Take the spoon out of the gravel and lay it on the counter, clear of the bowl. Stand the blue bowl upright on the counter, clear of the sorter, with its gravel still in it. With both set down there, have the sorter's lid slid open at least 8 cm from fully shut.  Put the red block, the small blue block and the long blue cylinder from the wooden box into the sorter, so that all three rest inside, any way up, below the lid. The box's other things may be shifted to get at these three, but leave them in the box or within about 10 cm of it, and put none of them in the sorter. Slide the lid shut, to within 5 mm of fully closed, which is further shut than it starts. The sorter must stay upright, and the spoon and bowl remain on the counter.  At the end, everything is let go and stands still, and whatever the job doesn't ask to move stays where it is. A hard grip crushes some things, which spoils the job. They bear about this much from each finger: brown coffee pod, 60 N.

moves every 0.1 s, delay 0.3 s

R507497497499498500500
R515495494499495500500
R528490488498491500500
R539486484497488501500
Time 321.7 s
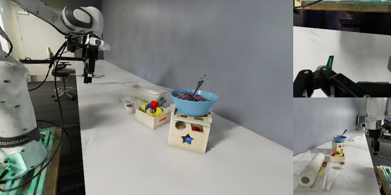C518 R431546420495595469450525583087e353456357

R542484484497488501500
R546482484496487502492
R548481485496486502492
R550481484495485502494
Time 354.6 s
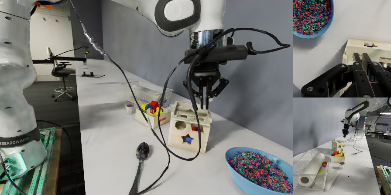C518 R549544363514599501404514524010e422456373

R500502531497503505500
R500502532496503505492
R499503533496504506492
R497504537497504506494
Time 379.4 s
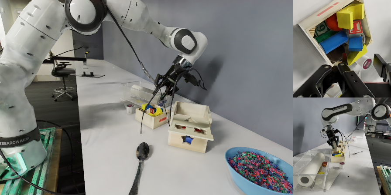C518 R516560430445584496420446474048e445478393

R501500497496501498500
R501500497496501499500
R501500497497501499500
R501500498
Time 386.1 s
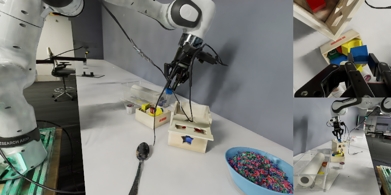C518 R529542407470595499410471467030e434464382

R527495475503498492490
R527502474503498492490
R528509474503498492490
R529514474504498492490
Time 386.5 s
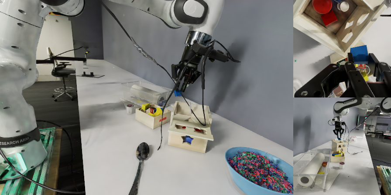C518 R537541398478597502409480465030e434464379

R521529480503498494490
R514542488503499496490
R507546497503500498490
R501550503
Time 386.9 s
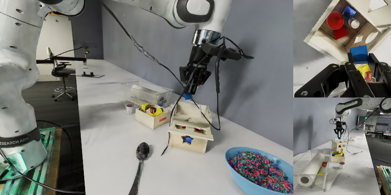C518 R545542390486599503408489462030e435464377

R498549505
R497545507
R497532507503501501490
R497527508503501501490
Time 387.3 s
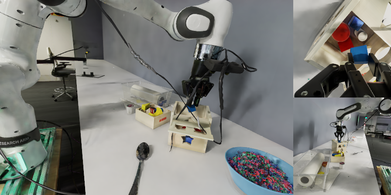C518 R548554386489599503408492461030e436465376

R498523507503501500490
R498522507503501500490
R498521507503501500490
R498520507503501501490
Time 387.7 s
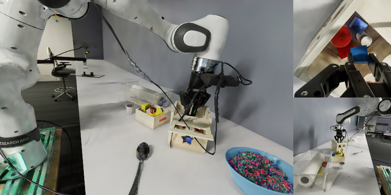C518 R547564386489599503408491461030e438466376

R499518507503501501490
R499516507503501501490
R500515506503501500490
R499515506503501500490
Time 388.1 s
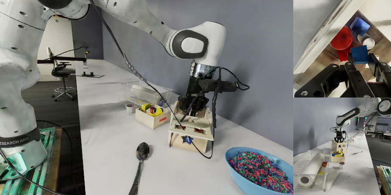C518 R546568387489599503408491461030e438467376

R499514506503501500490
R499511506503502501490
R500509506503502501490
R500507506503502500514
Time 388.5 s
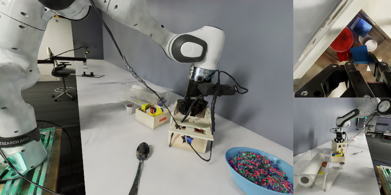C518 R546571387489599503409491460030e439467376

R501506506503502500508
R500505505503502500508
R500505505503501501507
R500505504
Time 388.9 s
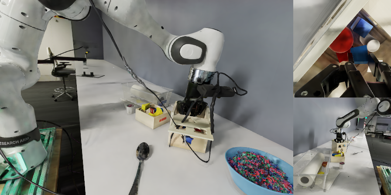C518 R546572387489599504409491460031e439467376

R500504502
R501502500
hold
R501499499
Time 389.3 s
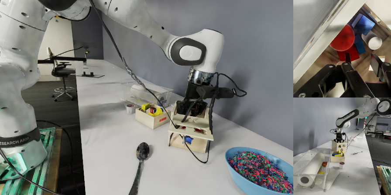C518 R546573389489599506408492461038e439468376

R501499499
R501499500
hold
hold
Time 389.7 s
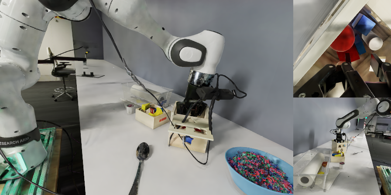C518 R545574388488599506408492461038e439468376

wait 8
R502485499
R503469498
R504447497
R504430496
R499427502498507502500
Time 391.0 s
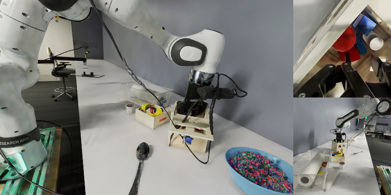C518 R547573388489599506408493461038e439468376

R494430508497513504500
R489451517495521506500
R486470523494525507500
R484487526493527508500
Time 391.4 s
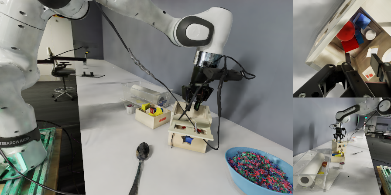C518 R549555389489599507407493463038e438466376

R483496526493528508500
R484500525493528508500
R485501524493528508500
R486501525493529508500
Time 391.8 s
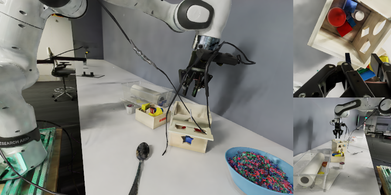C518 R545545397485599507402487484038e436466378

R486500526494529508500
R486500527494529508500
R486500527494529508500
R486501527494529508500
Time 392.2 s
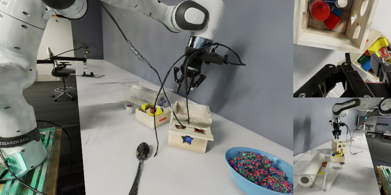C518 R541545405480598506403480510038e436466381

R486502527494529508500
R486505527493529509500
R485507527493529509500
R484516528493529508500
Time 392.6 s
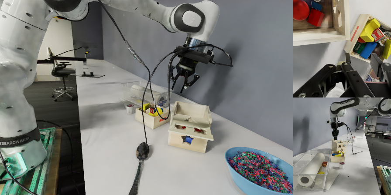C518 R536545415475597508411474537038e437467384

R482523528493529508500
R482531522494524507500
R484534515495518505500
R487533508497514503500
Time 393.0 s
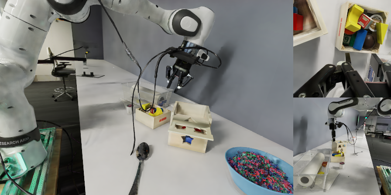C518 R532548424470595510426471560038e438468386

R489529504497511502500
R490521501498509501500
R491517499498506501500
R492514499498505500500
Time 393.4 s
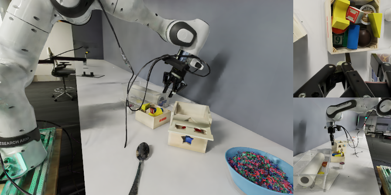C518 R528557430467594512437469572038e438469389

R493513499499504500500
R493512499499504500500
R493512498499504500500
R493512498499503500500
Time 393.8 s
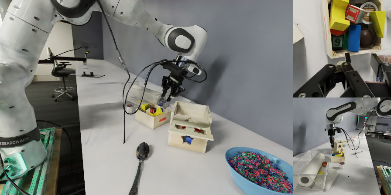C518 R527562431467594512440469574038e438470389

R493511498498503500500
R493508499499503501500
R494506499499503501500
R495504499499503500500
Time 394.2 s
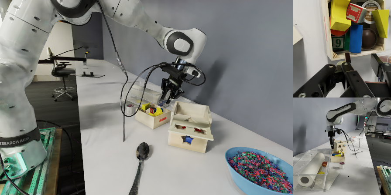C518 R527565431467594513441469574038e438470389

R495503498499503500500
R495503498498503500500
R495503498498503500500
R495502498
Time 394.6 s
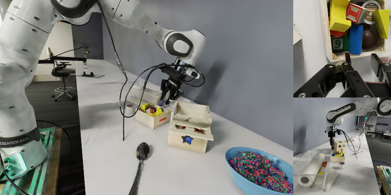C518 R526566431467594513441469574038e438470389

R496500498
R496498498
R497497498
R498497498
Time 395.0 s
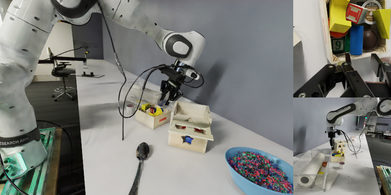C518 R526567431467594512442470576038e438469389

R499498499
hold
hold
R501501499
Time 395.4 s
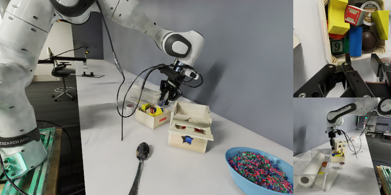C518 R525567431467594513443470577038e437469389

R501501499
hold
hold
hold
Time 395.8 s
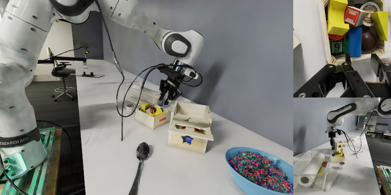C518 R525567431468594512443470576038e437468389

R498511501
R495519502
R494520502
R493521502
R494519502501500500500
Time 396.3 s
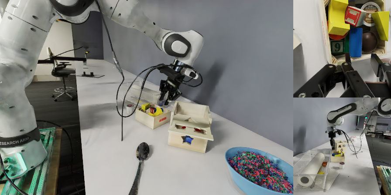C518 R525567431468594512443471577038e437468389

R495518502
R496516502
R496512502
R497510503
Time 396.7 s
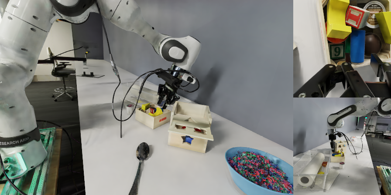C518 R523573431468594512443471577038e437468389

R497510503
R497510504
R497511504
R498509503
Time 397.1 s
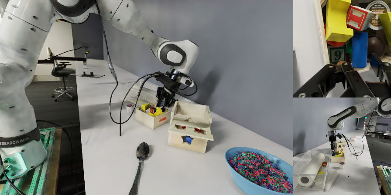C518 R522577431468594512443471577038e437468389

R499506503
R500504503
R501503503
R501502503
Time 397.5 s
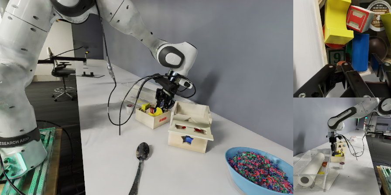C518 R521579431468594511443471577038e437468390

R501502503
R501502502
R501502502
R501502501
R502501500
hold
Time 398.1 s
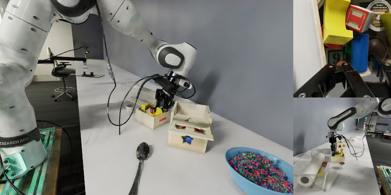C518 R520579432468594512443471577038e437469390

R502499500
R501499500
R501499501
R501499501
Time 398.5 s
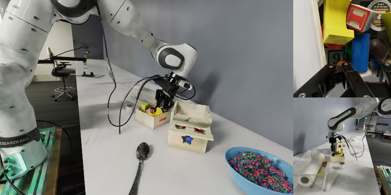C518 R520580432468594513443470576038e437469390

R501499501
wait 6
R500500500500501501462
R500500500500501501462
R500500500500501501465
R499500499500501501474
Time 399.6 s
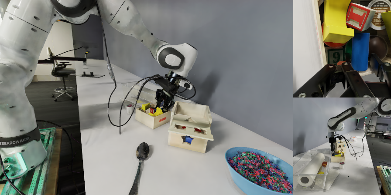C518 R521580432468594513443470576037e437469390

R499500499500500501474
R499500499500500500474
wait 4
R498486499
R498473498
R500450495499501500490
R502430491499501498490
R506417484498502497490
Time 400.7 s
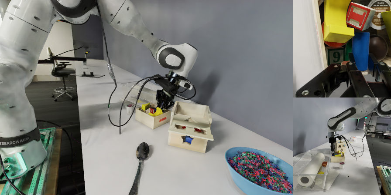C518 R521579432468594513443470576027e437469390

R509413478497502495490
R517424464495502494490
R524437453494503493490
R527460448494503494490
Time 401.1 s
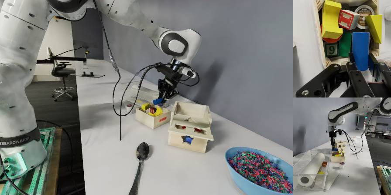C518 R523562431468594514443470576027e434466388

R528477449495503494490
R527488452495502495490
R521493464496500496490
R522495465496499496490
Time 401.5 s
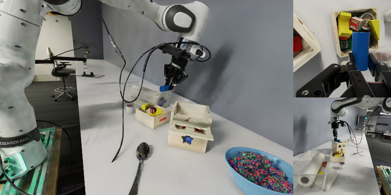C518 R529544419475596512444476579027e431463384

R525495464496499495490
R528495459495499494490
R525496465496499495490
R526503464496499495490
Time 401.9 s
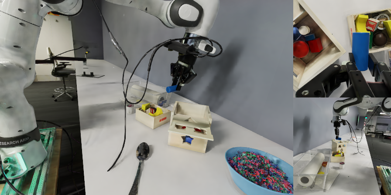C518 R535541408479597510446480582027e432463381

R528509463496499494490
R530514461496499493490
R524526468496499494490
R517536477497498495490
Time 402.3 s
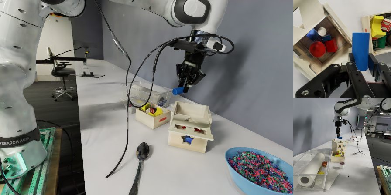C518 R541541398482598508447483583027e434464380

R510540486497498497490
R503545492497498497490
R499545494498497498490
R497542496498497497490
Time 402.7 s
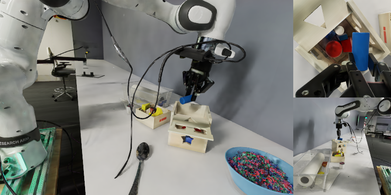C518 R546548390486599507448487584027e437466379

R497528497498497498490
R497523499498497497490
R497519499499497497490
R497519499499497497490
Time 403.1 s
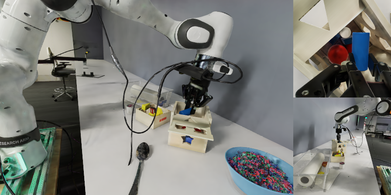C518 R547562389486599506448487584027e439468379

R497518499499497498490
R497516499499497498490
R498514499499497498490
R498512499499497497490
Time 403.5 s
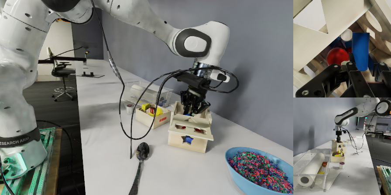C518 R546568389486599506448488584027e440469379

R499511499499498497490
R498510499499498497490
R498509500499498498490
R499507500499497498490
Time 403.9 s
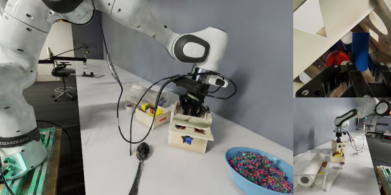C518 R546572389486599505448488584027e441469380

R499505500499497498490
R500504499499498498514
R500504499499498498509
R500504499499498497509
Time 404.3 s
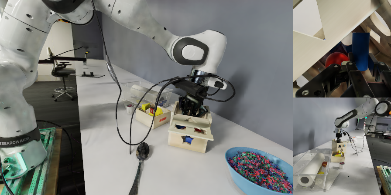C518 R545573389486599505447488584027e441469380

R500503499499498497500
R499502499499498498500
R497499499
R497497499
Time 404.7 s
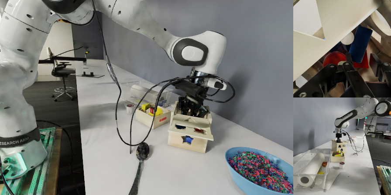C518 R546574389486599505447488584036e441470380

R497496499
R497496499
R498497499
R499498499
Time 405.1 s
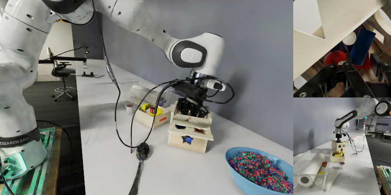C518 R546576389487599504446490583036e441469380

hold
hold
hold
hold
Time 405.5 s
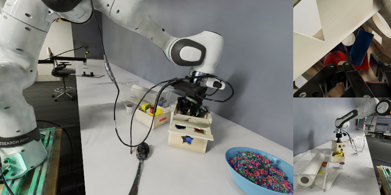C518 R545574389488599504446490583036e440468379

R503486499
R505471499
R507449498500500500490
R508431498500500501490
R506425489500496501486
R504426480500493500494
R498450468500488499491
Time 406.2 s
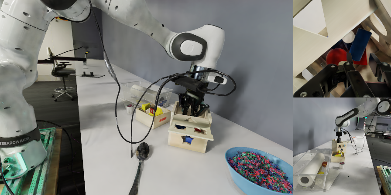C518 R546567388489599504445490583029e438467379

R493472459500485499500
R489490458500484500500
R485500457500483500500
R483503457500482499500
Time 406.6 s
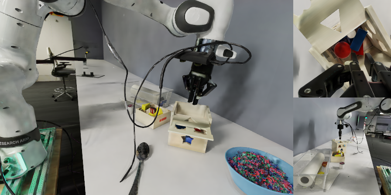C518 R547547382491600503439492579017e434463376

R484503459500483498500
R483501458501483497492
R482500458501482497492
R483500459501483496494
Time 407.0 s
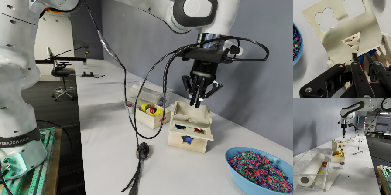C518 R544546368492600501426493567015e431461372

R483500458500482496500
R483501457500482496500
R484501459500482496500
R485509461501483497493
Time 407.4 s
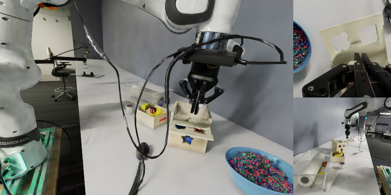C518 R540547355494600501415495553007e426458369

R486517463501484497493
R489519471501487497495
R493529483501492498500
R496537494501496499500
